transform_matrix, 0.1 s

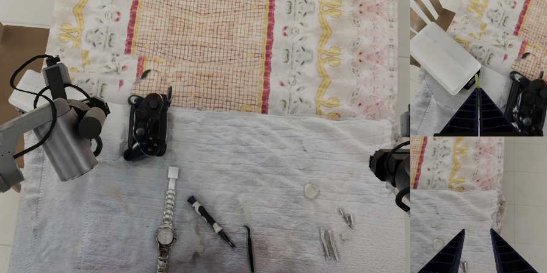R 435 -347 144, 54 5 -84, 9 -100 0, 43. L 477 285 110, 51 18 -84, 40 -91 5, 5. Camera 147 -8 1104, 29 3 -96, 10 -100 0
right matrix: 0.836 0.090 0.541 0.435 0.074 -0.996 0.052 -0.347 0.543 -0.004 -0.839 0.144; gripper: 0.043
left matrix: 0.762 0.405 0.506 0.477 0.367 -0.913 0.178 0.285 0.534 0.050 -0.844 0.110; gripper: 0.005

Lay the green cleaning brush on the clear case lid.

right matrix: 0.837 0.091 0.540 0.434 0.074 -0.996 0.052 -0.347 0.542 -0.004 -0.840 0.144; gripper: 0.045
left matrix: 0.756 0.428 0.494 0.481 0.386 -0.902 0.191 0.300 0.528 0.046 -0.848 0.108; gripper: 0.000
